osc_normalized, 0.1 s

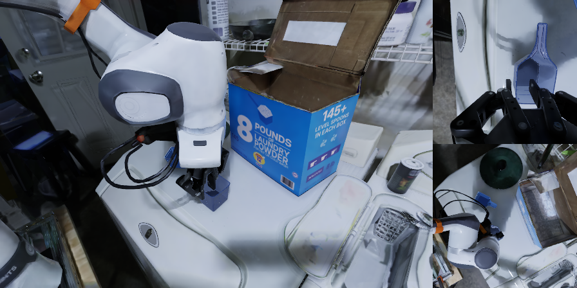R 404 -174 68, 4 16 -99, 100 7 5, 35. Camera 200 -471 436, 53 63 -56, 73 -68 -8

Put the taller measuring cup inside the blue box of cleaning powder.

[0.000, 0.000, 0.000, 0.010, 0.002, -0.003, 0.20]
